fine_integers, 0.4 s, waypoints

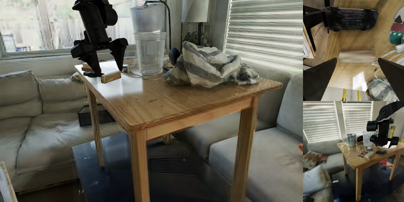R 419 95 34, 8 -35 -93, 98 21 0, 86. Camera 108 -440 182, 62 68 -39, 74 -68 -1
41934,9501,3418,17855,22021,-3324,8577

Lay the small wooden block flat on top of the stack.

41945,9386,1692,17893,21995,-3420,8600
